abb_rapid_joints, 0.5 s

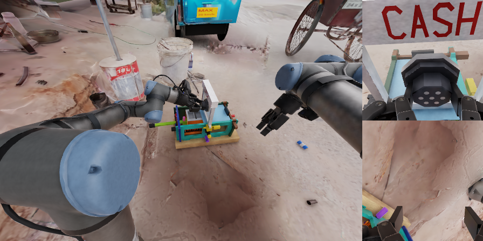R joints -90 -97 -88 -110 120 108, 437 -304 306, -36 51 -78, -79 28 54, 78. L joints -91 -113 -97 -36 31 66, 640 -72 268, 18 -86 -48, -98 -18 -5, 47. Camera 94 4 750, 66 6 -75, 6 -100 -3
T_ROB_R: MoveAbsJ [-90.2,-96.9,-87.6,-110.2,120.4,107.7], vmax, fine, tool0;
T_ROB_R: g_MoveTo 77.6;
T_ROB_L: MoveAbsJ [-91.4,-113.2,-97.5,-36.2,31.4,66.0], vmax, fine, tool0;
T_ROB_L: g_MoveTo 47.1;

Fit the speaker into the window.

T_ROB_R: g_MoveTo 78.4;
T_ROB_L: MoveAbsJ [-91.3,-113.5,-96.4,-39.5,30.7,65.6], vmax, fine, tool0;
T_ROB_L: g_MoveTo 12.5;
